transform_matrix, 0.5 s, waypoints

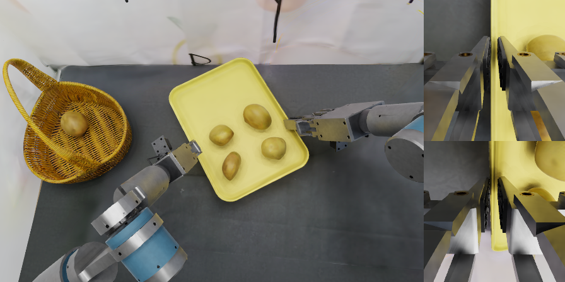R 535 -91 81, 30 43 -85, -51 83 24, 8. L 464 122 82, 49 -6 -87, 50 -80 34, 7. Camera 262 -3 768, 30 12 -95, 9 -99 -9
right matrix: -0.808 -0.508 0.297 0.535 -0.361 0.827 0.432 -0.091 -0.465 0.242 -0.851 0.081; gripper: 0.008
left matrix: 0.717 0.500 0.486 0.464 0.600 -0.797 -0.065 0.122 0.355 0.338 -0.871 0.082; gripper: 0.007

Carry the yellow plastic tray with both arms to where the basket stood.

right matrix: -0.881 -0.062 0.469 0.496 0.062 0.968 0.244 -0.287 -0.469 0.244 -0.849 0.057; gripper: 0.000
left matrix: 0.915 0.068 0.398 0.534 0.194 -0.938 -0.287 -0.065 0.354 0.340 -0.871 0.057; gripper: 0.000
